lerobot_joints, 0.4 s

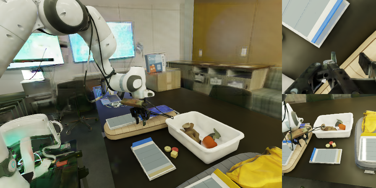R joints 18 40 8 -107 -10 145 -3, 565 272 120, -2 -3 -100, -57 82 -1, 45. Camera 299 -452 546, 34 89 -29, 92 -38 -7
{"j1.pos": 18.1, "j2.pos": 40.0, "j3.pos": 7.9, "j4.pos": -106.6, "j5.pos": -10.4, "j6.pos": 145.0, "j7.pos": -2.9, "grip.pos": 52}

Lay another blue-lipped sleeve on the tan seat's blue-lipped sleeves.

{"j1.pos": 17.8, "j2.pos": 38.5, "j3.pos": 3.4, "j4.pos": -116.8, "j5.pos": -5.6, "j6.pos": 155.5, "j7.pos": 11.8, "grip.pos": 52}
